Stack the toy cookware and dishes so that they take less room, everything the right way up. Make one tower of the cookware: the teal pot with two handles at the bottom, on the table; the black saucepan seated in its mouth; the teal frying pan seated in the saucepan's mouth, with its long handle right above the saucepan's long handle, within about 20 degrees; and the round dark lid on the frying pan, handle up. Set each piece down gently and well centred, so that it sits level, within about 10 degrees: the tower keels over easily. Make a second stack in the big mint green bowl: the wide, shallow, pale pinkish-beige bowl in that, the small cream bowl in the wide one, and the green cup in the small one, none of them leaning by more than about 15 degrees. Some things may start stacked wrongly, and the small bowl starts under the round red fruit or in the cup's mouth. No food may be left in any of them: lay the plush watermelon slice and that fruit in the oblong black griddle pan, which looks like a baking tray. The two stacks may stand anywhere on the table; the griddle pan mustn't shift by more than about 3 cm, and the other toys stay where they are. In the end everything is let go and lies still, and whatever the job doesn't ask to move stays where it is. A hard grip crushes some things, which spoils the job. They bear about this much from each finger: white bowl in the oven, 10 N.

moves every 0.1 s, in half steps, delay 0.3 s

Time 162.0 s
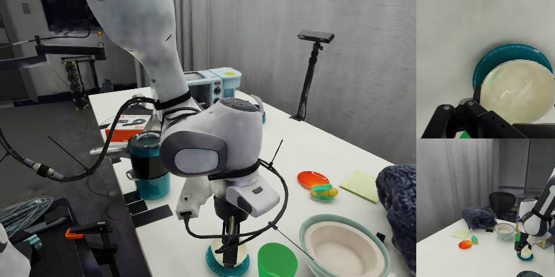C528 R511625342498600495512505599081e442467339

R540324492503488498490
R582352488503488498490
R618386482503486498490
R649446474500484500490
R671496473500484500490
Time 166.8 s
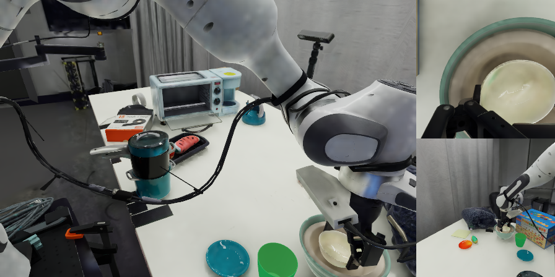C528 R566615335497600500490500599081e464490336

R512508497
R511506498
R506504501
R504502502499500498514
R501500502500500500505
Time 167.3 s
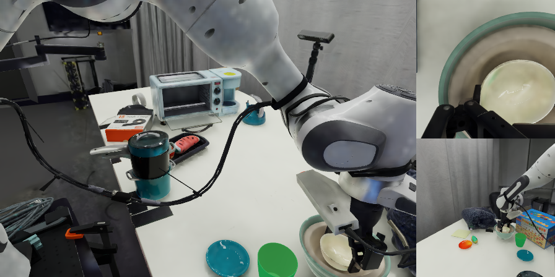C528 R567617334499600500489500599081e465491336

R500498500500500500505
hold
hold
hold
hold
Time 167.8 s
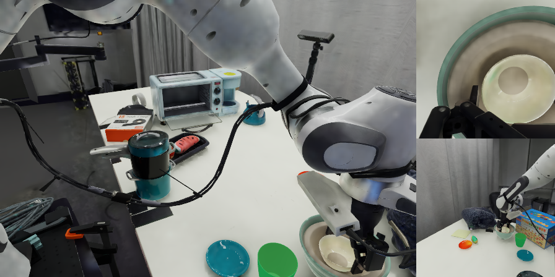C528 R568617335500600500489500599086e465491335

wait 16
R497472499
R497446499
R472406496498492501500
R449376494498482501500
R392384484498472501500
R342406475498466501500
R316448472497466502500
R316480472497468499500
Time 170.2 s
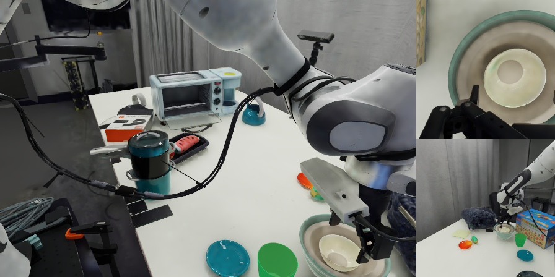C528 R567606334501600501485499599086e461485334

R349502480495476496500
R383512485497482495500
R428506493496488493500
R462498495496492493500
R485492498496494493500
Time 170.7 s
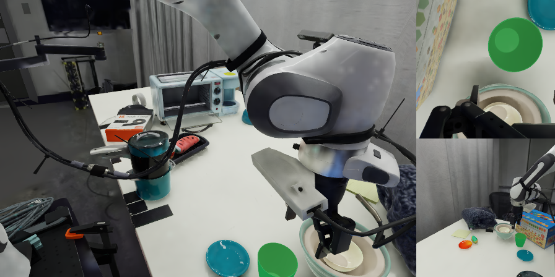C528 R541599329497600502468498595086e445468330

R496488498496496493500
R501490497496496493500
R501490497496496493500
R499492498497498495500
R499494498
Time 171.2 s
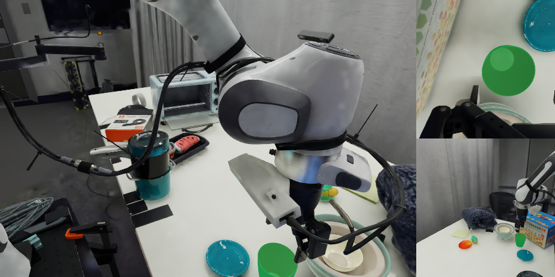C528 R534601329497600502465498594086e441464329

hold
hold
hold
hold
hold
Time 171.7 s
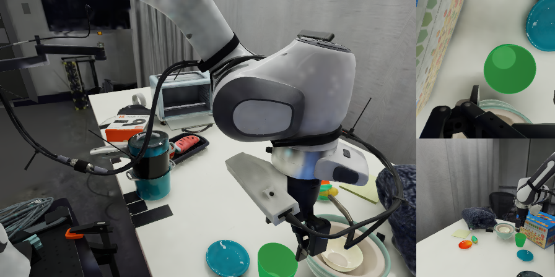C528 R534599328500600500463500593086e439463329

hold
R496528500
R492550498
R491554496
R493556500
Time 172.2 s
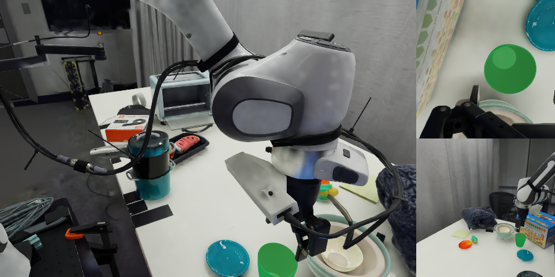C528 R534599328500600500464500593086e439463329

R499552503
R504548507
R505546509
R507536507
R507534507
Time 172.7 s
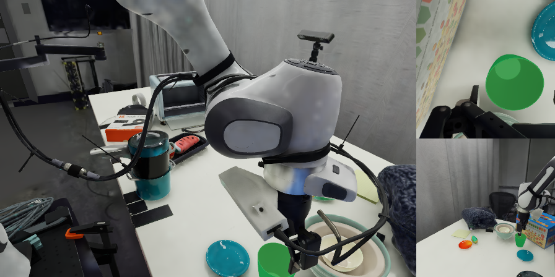C528 R531607327500600498464502593086e442465330

R509530506
R509530506
R509532506
R509534506
R510534505506498501500
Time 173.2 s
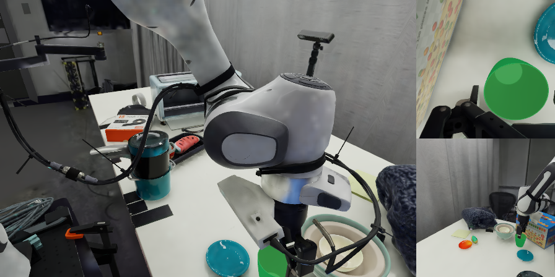C528 R531611327500600498465502594086e444467331

R510528505506498501500
R512522504506498501500
R512518504506498501500
R513514506506498501500
R513514506504498500500
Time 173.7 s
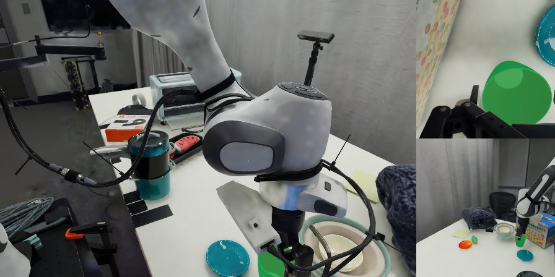C528 R531614327500600498465502594086e446469332

R513514506506498499500
R514512503
R511510503
R507506500
R504502502
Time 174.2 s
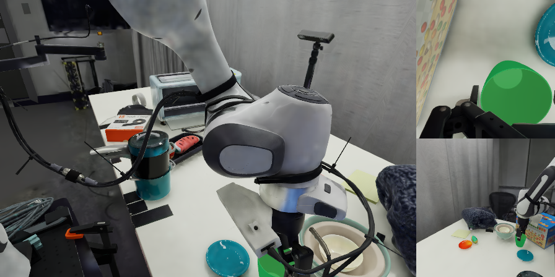C528 R531615328500600499465501594086e447469332

hold
hold
hold
hold
hold
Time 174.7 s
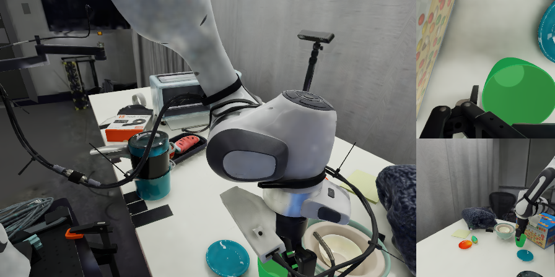C528 R532617328500600500464500593086e448470331

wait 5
R497498499498500501460
R497498499498500501460
R497498499498500501460
R497498499498500501460
R497498499498500501460
R497498499498500501460
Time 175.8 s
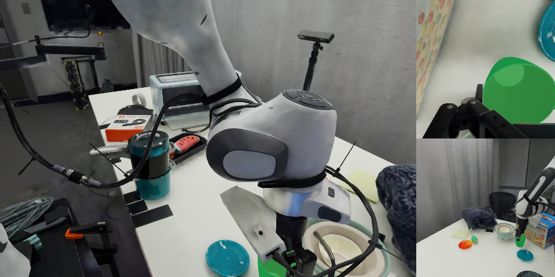C528 R532616328501600500464500593077e448470331

R498498497
R498498497
R498498497
hold
R497474499
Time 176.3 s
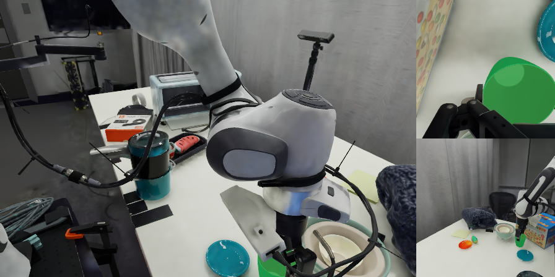C528 R533616328501600500464500593077e448470331

R497448499
R498404501501504502490
R500368504503508501490
R511338507503512501490
R521320508503512501490
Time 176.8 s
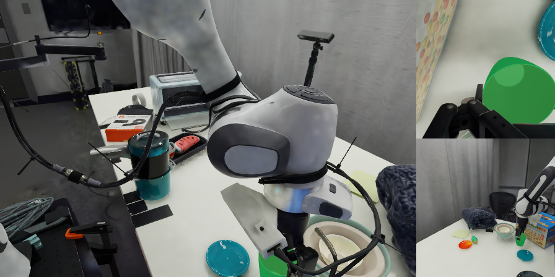C528 R533613328500600499464501593077e446469331

R556334515503514501490
R590354520501514502490
R626424526499514503490
R656486529498514501490
R652552526498512504490
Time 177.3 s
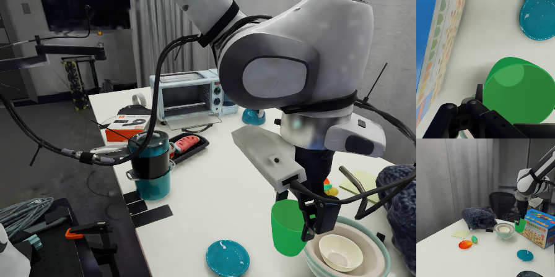C528 R537584329501600501471500596077e435461328

R641596526499510506490
R611604521500508504490
R589592518502506503490
R562558516
R544530515506502501490
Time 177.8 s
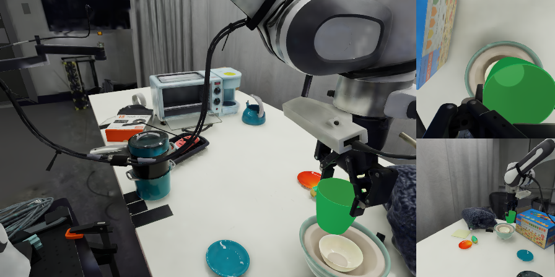C528 R558580333501600499479502598077e445468332

R530512514507500500490
R522506512507500500490
R515506512508500502490
R512508512508500502490
R511510510507500503490
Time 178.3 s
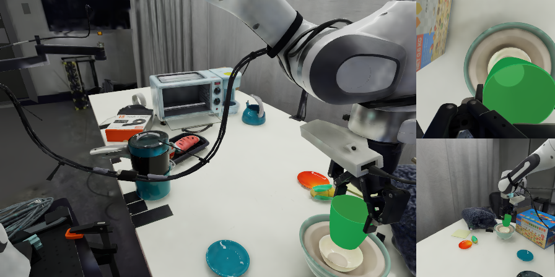C528 R566589333501600497481504598077e454477335

R509510506
R507506503
R504504502
hold
hold
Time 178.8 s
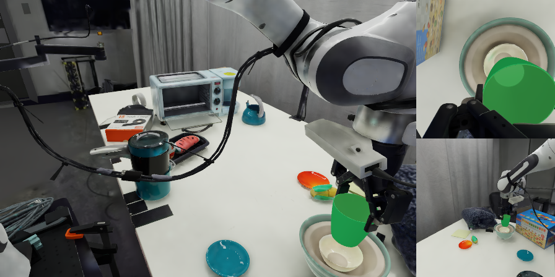C528 R567590335500600500482500598077e456478334

R497496499
R497496499
R496498498
R496498498
R496498498
R496498498
R496498498
R496516498
R497534499499500498490
R497552499
R498562501
R503554501
